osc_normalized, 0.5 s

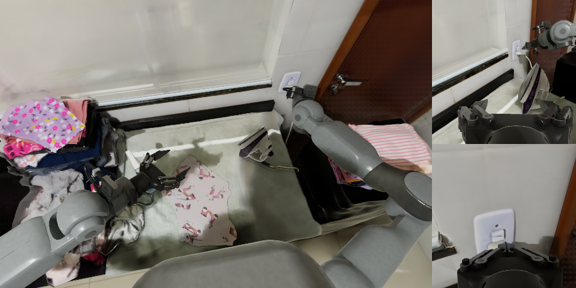R 734 -496 203, 82 -29 -49, -33 -94 0, 0. L 409 27 333, 57 -70 -42, -78 -63 0, 89. Camera 104 -32 958, 47 -9 -88, -18 -98 0

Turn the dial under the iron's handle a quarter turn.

[-0.005, -0.001, 0.005, 0.001, 0.000, 0.001, 1.00, 0.114, -0.795, -0.148, -0.067, -0.059, -0.216, -1.00]
